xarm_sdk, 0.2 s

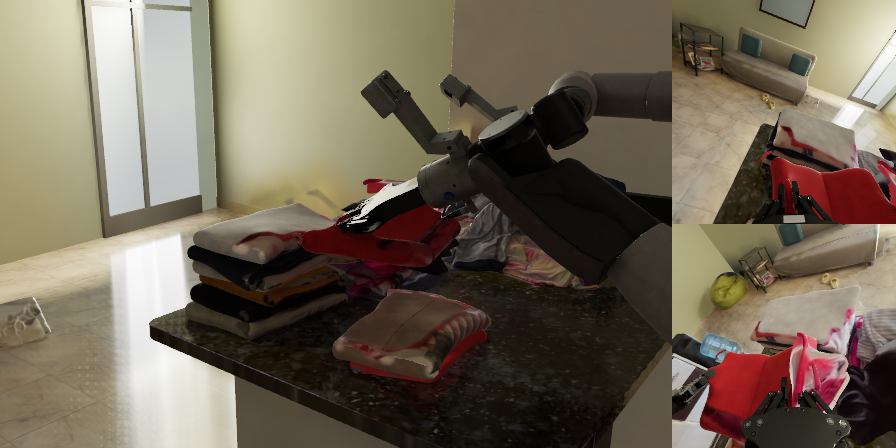R 519 -22 218, 86 19 -47, -3 -90 -43, 10. L 574 164 213, 82 -34 -46, -21 -92 31, 10. Camera 372 1028 443, 24 -94 -26, -97 -25 0
right.set_servo_cartesian([519.4, -21.7, 217.8, -137.2, -50.4, -37.6])
right.set_gripper_position(124)
left.set_servo_cartesian([574.4, 163.7, 212.5, 145.4, -56.4, 16.9])
left.set_gripper_position(126)

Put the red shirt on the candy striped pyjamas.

right.set_servo_cartesian([487.3, -5.7, 173.9, -135.4, -48.3, -37.4])
right.set_gripper_position(0)
left.set_servo_cartesian([539.1, 179.5, 170.6, 143.0, -55.0, 19.9])
left.set_gripper_position(0)
